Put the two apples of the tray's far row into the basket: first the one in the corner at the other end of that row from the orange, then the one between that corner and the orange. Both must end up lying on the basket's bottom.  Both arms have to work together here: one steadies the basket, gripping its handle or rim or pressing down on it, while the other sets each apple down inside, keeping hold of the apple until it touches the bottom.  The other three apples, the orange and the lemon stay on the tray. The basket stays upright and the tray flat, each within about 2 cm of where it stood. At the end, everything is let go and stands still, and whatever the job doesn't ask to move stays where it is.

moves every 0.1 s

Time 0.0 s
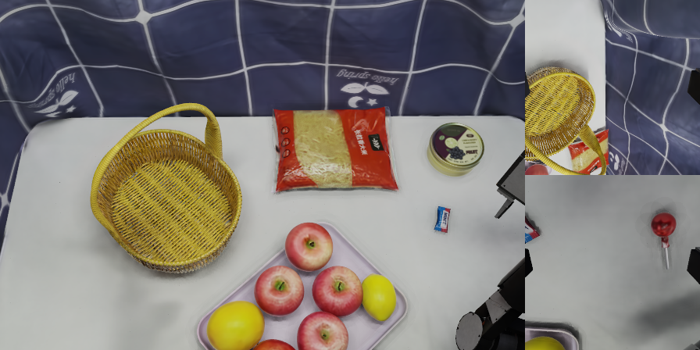C561 R605692332500600500573500431082e582693293 L404623347505583556498444583082e423520230

R490500501500497500500 L504507503498496498500
R479501500500494500500 L510518504496493497500
R463501501500489500500 L515530507494488496494
R452501502499486500500 L519538510492485494494e520507537
R444501503499483500500 L523545512490482493492e520510545
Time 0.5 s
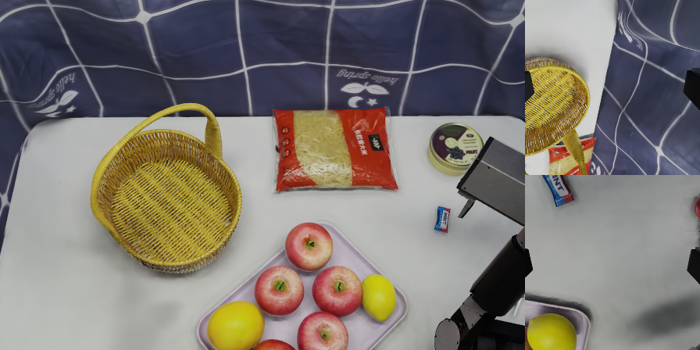C561 R588692334500600500583500445082e572692291 L409634352501587550474452584075e430523242

R440502503500482500500 L526549513489480491494
R438503502500482501500 L527551513489480492492
R438503502499482501500 L526551513489479492494
R438503502499482500500 L528552512489479491491
R438503502500481500500e482497491 L528552511489479491493
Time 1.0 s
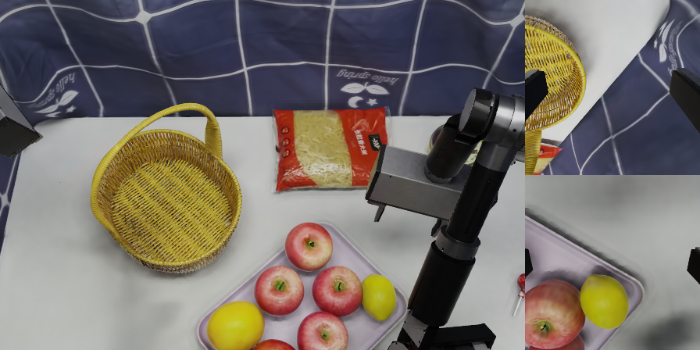C561 R556693336499600500597501477082e555689284 L422658361500594534434474571062e436531268

R438503502500481500500e488497495 L528551511489480491491
R442504502500482499500 L528551511490480491493
R446504501500484499500 L525546509491482492493
R449504501500485499500 L523541506491484493494
R462503501500489500500e501497506 L518530504493488495495
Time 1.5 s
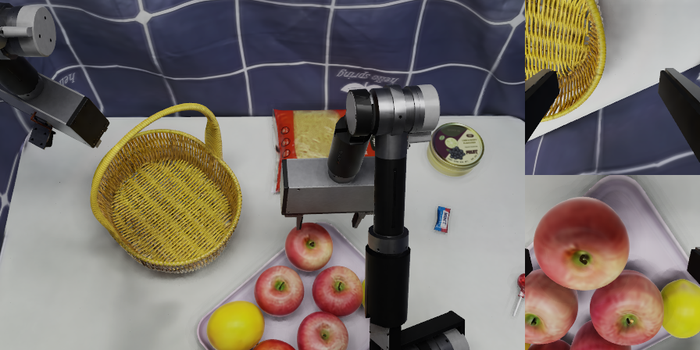C561 R527695337499600500600501507082e548687282 L434680368505598520411496546050e435542289

R476502501500493499500e505498508 L513523501495492497500
R490502500500496499500 L508513498497497498500
R498501499 L504506496
L503504496
L503504497
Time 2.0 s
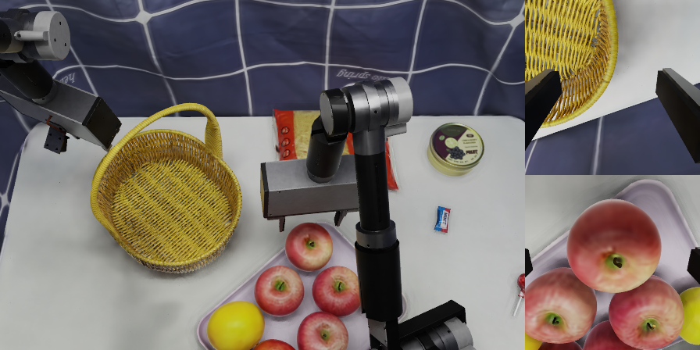C561 R523696337499600499599501512082e549686284 L436684368506598518409499541049e435546293

L503503496
L502502497
L501501499
hold
R501510494 L502511502500500500495
R503520489 L502521504500500500495
R503524490e518517491 L503531506499500500490
R502523494e522516497 L504537507499500500491
R503523498 L503534505499500500490
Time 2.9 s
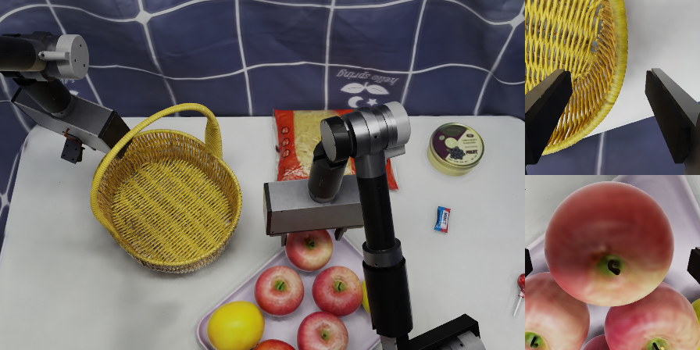C561 R524704334499600500599501512082e555692280 L438695371507598517409499542037e436553300

R501522499 L502528503500500500492
R500520499e516509498 L502524503500500500490
R501520499e519509501 L502521502499500500492
R503512501500500499495 L501512501500500500489
R501503500500500499495 L500504500500500500489
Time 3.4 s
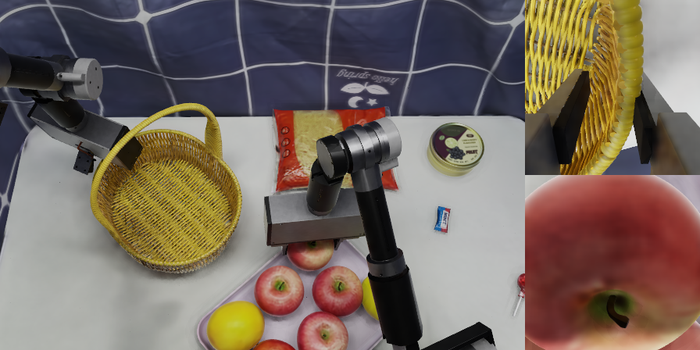C561 R524714334499600500599501512078e561697278 L439707372507598517409499542017e436561307

R500500500500500500489 L500500500500500500490
R500500499500500500489 L500500500500500500492
R500500499500500500489 L500500500500500500494
R500500500500500500489 L500500500500500500495
R500500500500500500495 L500500500500500500495
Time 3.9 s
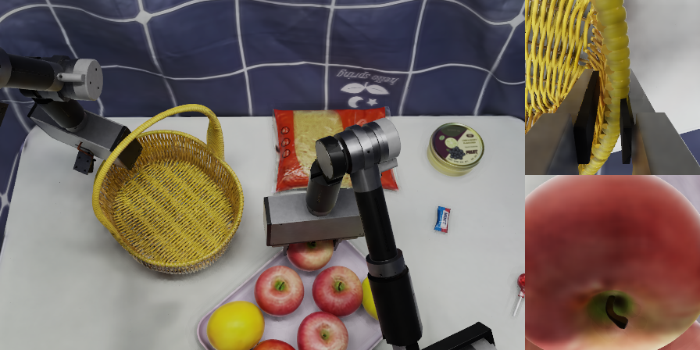C561 R524714333500600500599500512075e561697278 L439707372507598517409499542009e436561307

R500500500500500500495 L500500500500500500495
R500500500500500500495 L500500500500500500505
R500500500500500500505
hold
hold
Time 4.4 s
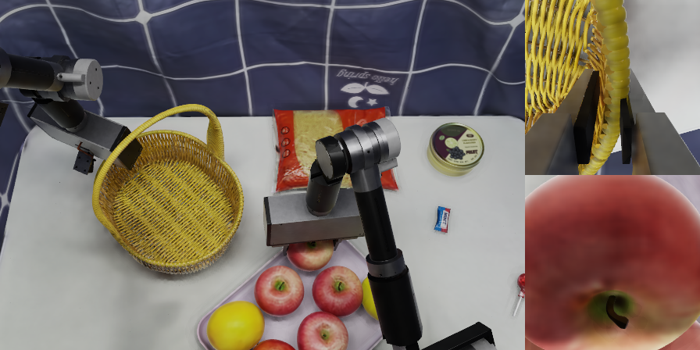C561 R524714333500600500599500512075e561697278 L439707372507598517409499542009e436561307

R499490501499501500500
R499480501499502500500
R489468507502497502500
R479461512504492503500e498479530
R467460515510483506500e502481529
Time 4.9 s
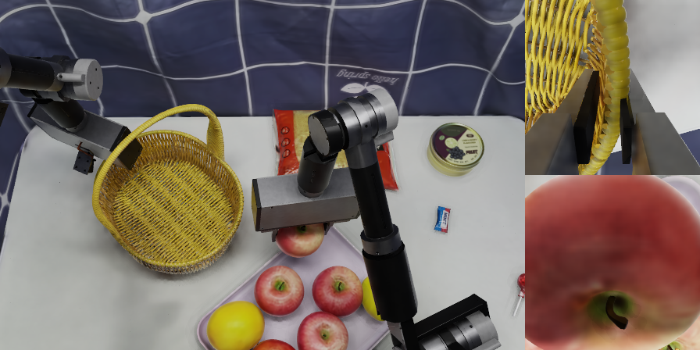C561 R517700337495600503598504520075e558690286 L439707372507598517409499542009e436561307

R462461517516476509500
R459466516516474510500
R458471516516474510500
R457482516513480508500e508492515
R456492516510485506500e508492516
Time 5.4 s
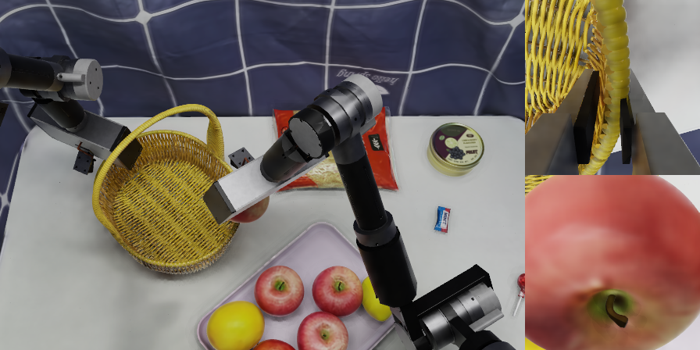C561 R494686345472593523579509561075e558685294 L439707372507598517409499542009e436561307

R458506518505492502500
R458515518
R457522515
R458525514e492488507
R462527514e496488510
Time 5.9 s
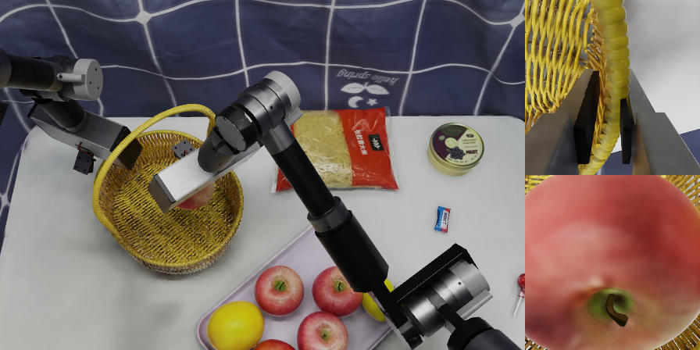C561 R472696354470592524577508564075e554680296 L439707372507598517409499542009e436561307

R467527516
R476529511
R484530508
R491525506
R495519503e506500505
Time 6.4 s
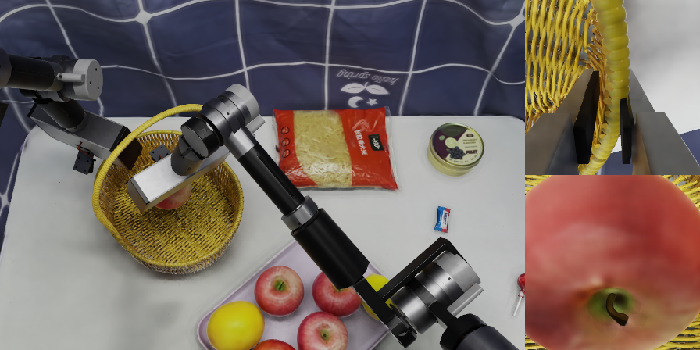C561 R462709359470592524577508564075e551678296 L439707372507598517409499542009e436561307

R498513502e509499508
R501509502
R501505501
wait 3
R500501500
R500502500
R500503500
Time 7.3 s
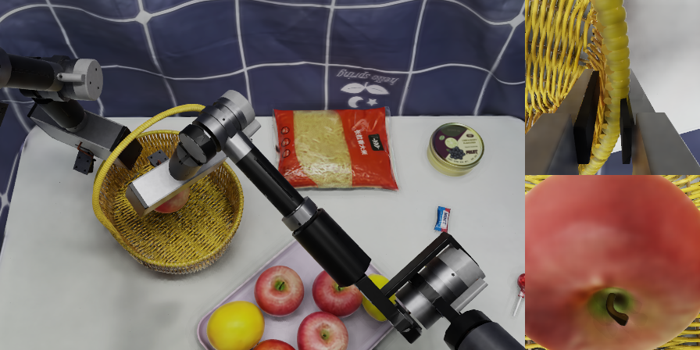C561 R461712359470592525576508564075e553678298 L439707372507598517409499542009e436561307

R500503500
R500500500
hold
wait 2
R500500500500500500514
R500500500500500500507
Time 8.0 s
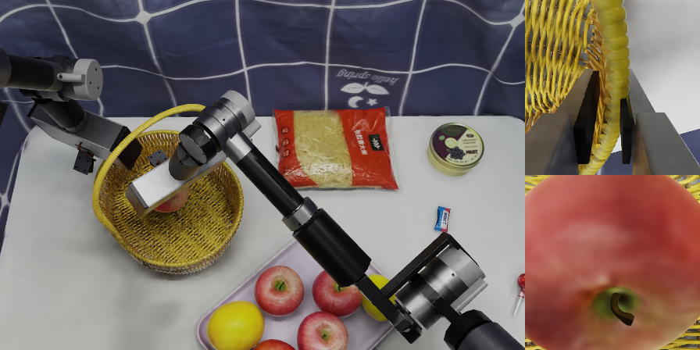C561 R461712360470592525576508564080e553678298 L439707372507598517409499542009e436561307

hold
hold
hold
hold
R503491497
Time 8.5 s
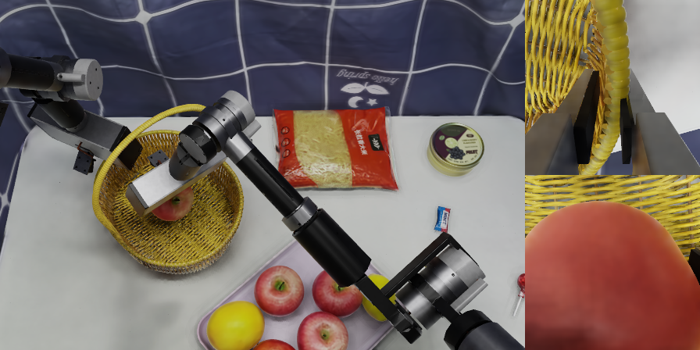C561 R461712359470592525576507564082e553678298 L439707372507598517409499542009e436561307

R506482495
R511470491
R516463487
R527464481500490495500e514492516
R537469475499480489500e518488522
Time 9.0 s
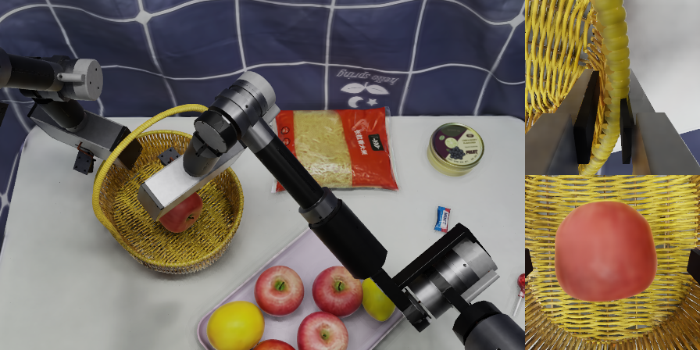C561 R472697350473594520570505572082e557676302 L439707372507598517409499542009e436561307

R543476474500477487500
R544480471499476487500
R544489467498477489500
R542496465498478490500
R540506463497479491500
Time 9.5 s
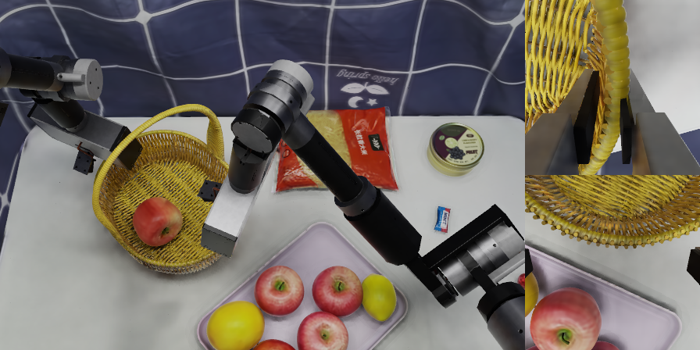C561 R495690333488599509532496595082e567675308 L439707372507598517409499542009e436561307

R538511460496480492500e514519490
R534513463496482492500e511519488
R528512466496484494500
R521509476498489496500
R515507484498493497500
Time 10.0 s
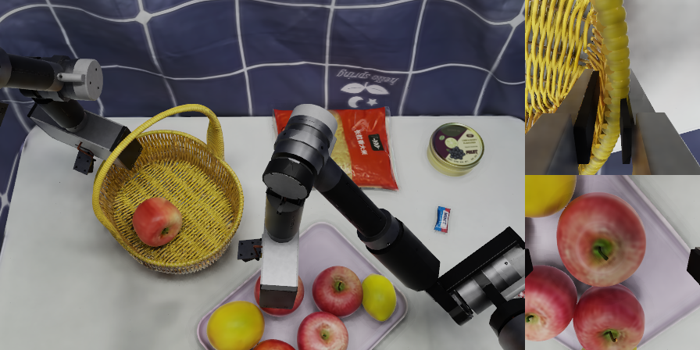C561 R510696316499600501504499600082e573682304 L439707372507598517409499542009e436561307

R507503492499496498500
R502501498
hold
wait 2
R501511501
R502522501
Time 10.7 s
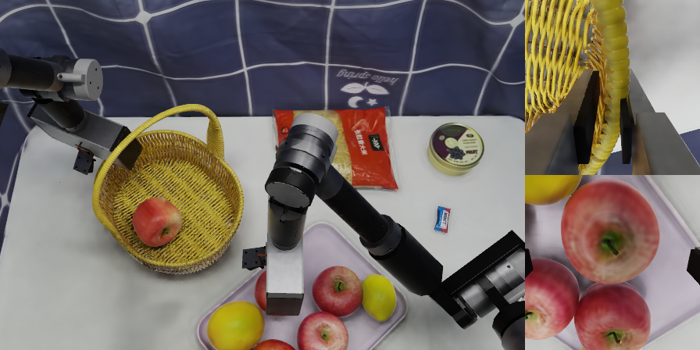C561 R511699315500600500502500600082e575684303 L439707372507598517409499542009e436561307

R503525500
R502524500
R501522499
R501521499
R501520500
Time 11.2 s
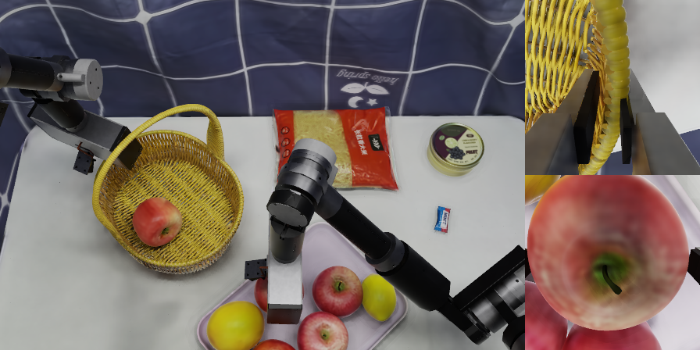C561 R512711315500600500502500600082e580689299 L439707372507598517409499542009e436561307

R501519500
R501511500500500500495
R501503499500500500495
R500500500500500500489
R500500500500500500489
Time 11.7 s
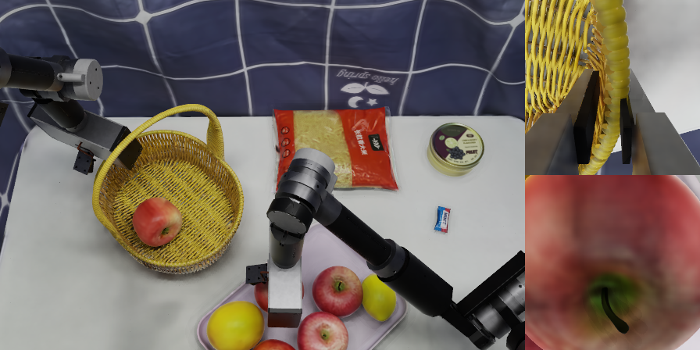C561 R512715315500600500501500600075e582691298 L439707372507598517409499542009e436561307

R500500500500500500489
R500500500500500500489
R500500500500500500495
R500500500500500500495
R500500500500500500495
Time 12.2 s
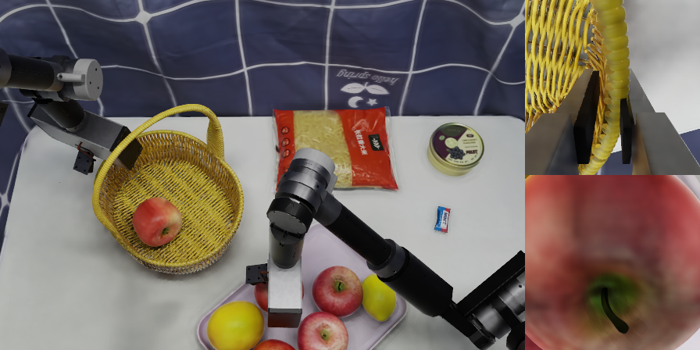C561 R512715315500600500501500600073e582691298 L439707372507598517409499542009e436561307

R500500500500500500505
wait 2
R500491501
R500482502499499500500
R499468504499498499500
R498457505
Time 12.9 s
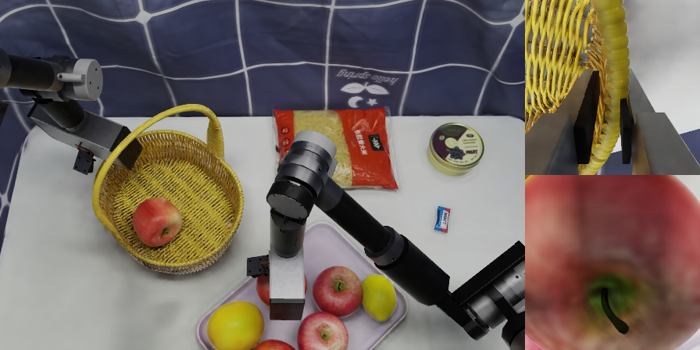C561 R513706316501600499500501600073e578687302 L439707372507598517409499542009e436561307

R486455513503500502500
R475458520506501504500
R463469526511502505500
R456478531514503506500e474483504
R455483531514504507500e475488499
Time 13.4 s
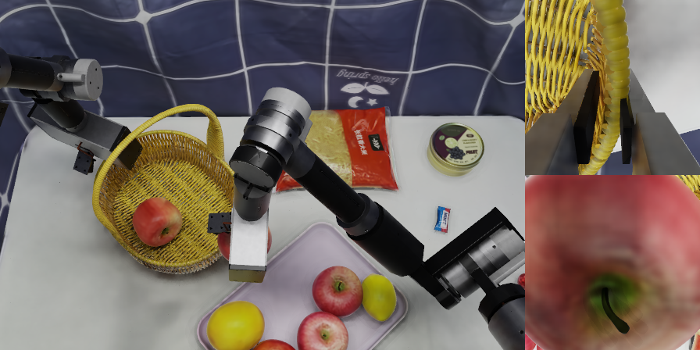C561 R498690327495599514504486599074e567675308 L439707372507598517409499542009e436561307

R454485531514504508500
R462497534512503506500
R470509536509502504500
R482523535505501502500
R491532532e499511491
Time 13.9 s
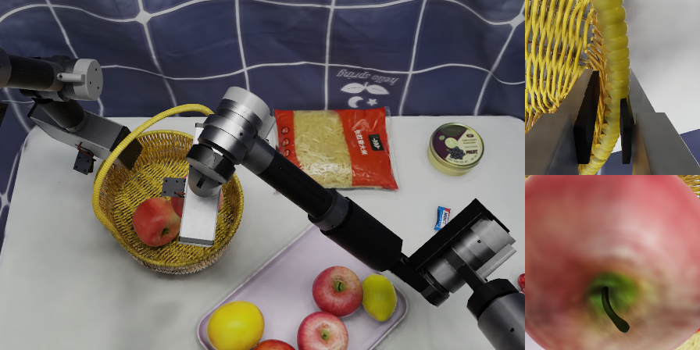C561 R479692348485593533511468594074e562672308 L439707372507598517409499542009e436561307

R495536528e498513489
R496537524
R497533519
R498531513
R498523508
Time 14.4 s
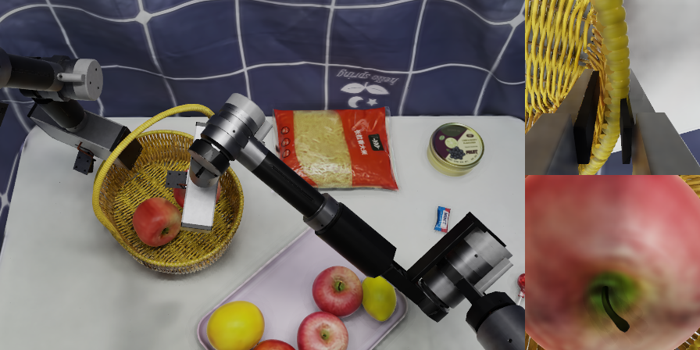C561 R477709358485593533511469594074e563677304 L439707372507598517409499542009e436561307

R499517504
R499512502
R500509500
R500504499
hold
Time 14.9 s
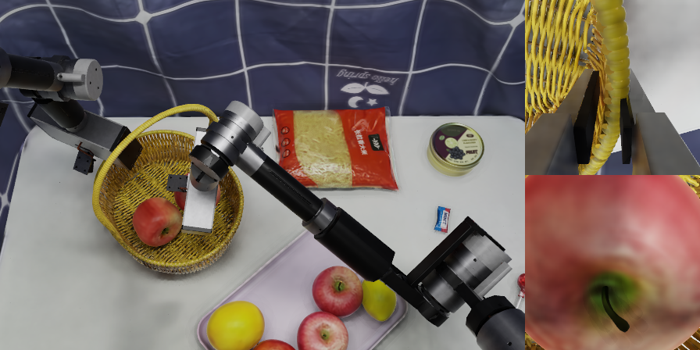C561 R476713359485593533511469594074e563679303 L439707372507598517409499542009e436561307

hold
hold
R500501500500500499514
R500501500499500499509
hold
hold
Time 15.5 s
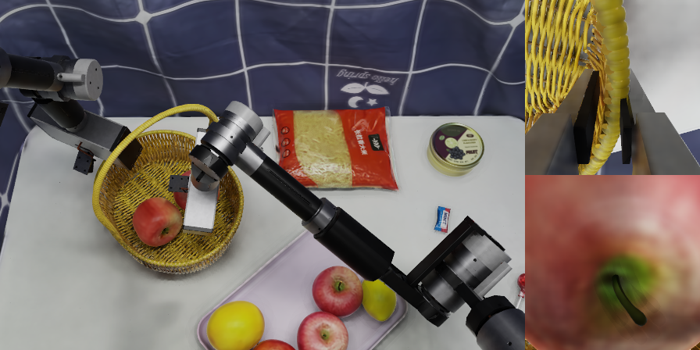C561 R477714359486594532511469594082e563679303 L439707372507598517409499542009e436561307

hold
hold
R501491497
R503483494
R504471490 L500500500500500500525
R506464486 L500500500500500500525
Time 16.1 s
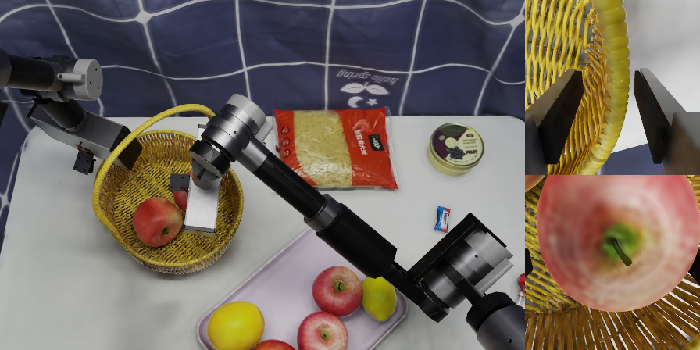C561 R478708356487594532510470595082e563677305 L439707372507598517409499542026e436561307

R511461478 L500500500500500500507
R514461470e498502498
R515468469e498505495 L500491498500500500508
R515475470 L499481497500500500508
R511482478 L498470496500500500508
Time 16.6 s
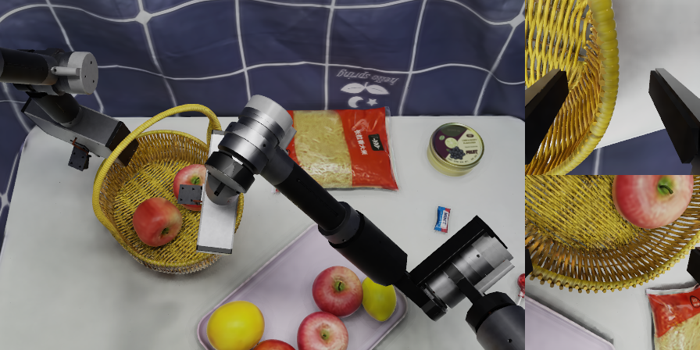C561 R486689341486594532510469594082e562676305 L438702372506598517409499542043e436557304

R508487485 L497463495500500500506
R504494492 L498468497501500500508
R500499498 L498475498501500500507
L499487499
L500496500
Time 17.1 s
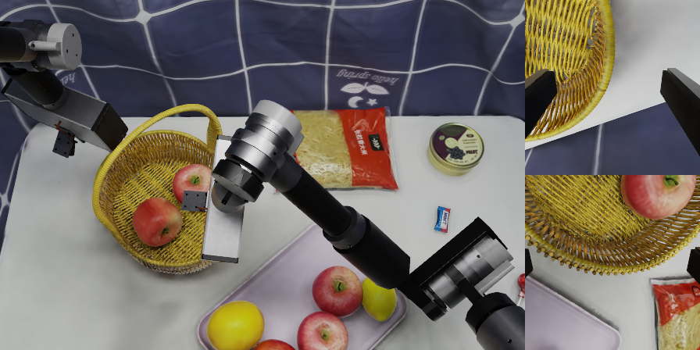C561 R488686338486594532510469594082e562677304 L437689370506598517409498542053e435549297

hold
hold
hold
hold
hold
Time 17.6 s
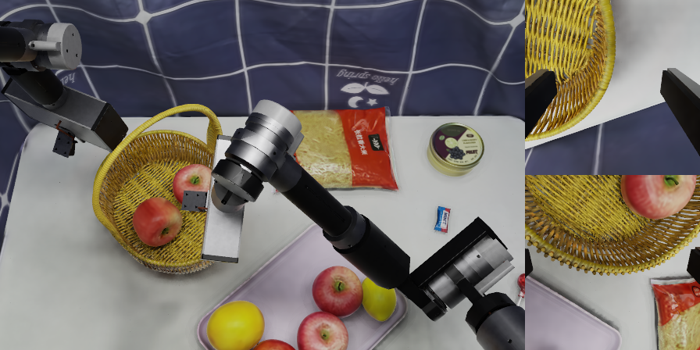C561 R488686338486594532510469594082e562677304 L437689370506598517409498542053e435549297

hold
hold
hold
hold
hold
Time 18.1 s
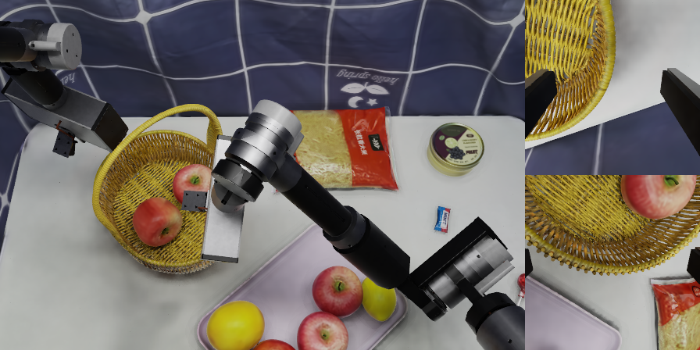C561 R488686338486594532510469594082e562677304 L437689370506598517409498542053e435549297

hold
hold
hold
hold
hold
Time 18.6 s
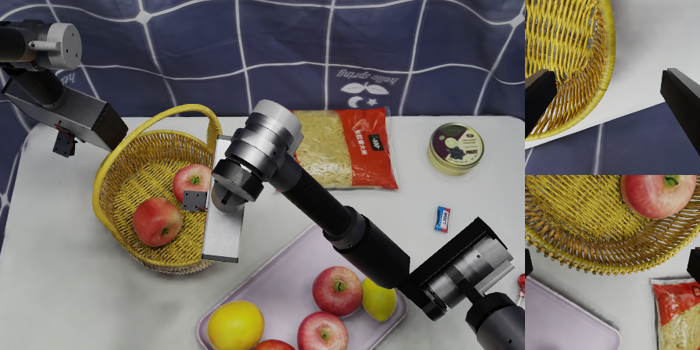C561 R488686338486594532510469594082e562677304 L437689370506598517409498542053e435549297

done
